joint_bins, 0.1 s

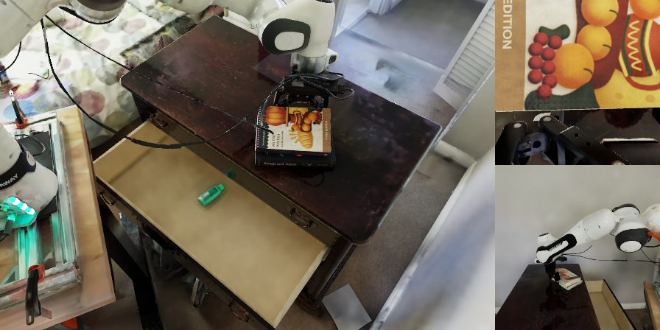R joints 29 70 -42 -66 35 118 -73, 726 4 18, -10 -15 -98, -89 45 2, 88. Camera 331 -572 771, 21 52 -83, 93 -38 0

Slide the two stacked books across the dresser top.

124 128 128 128 129 126 138 254
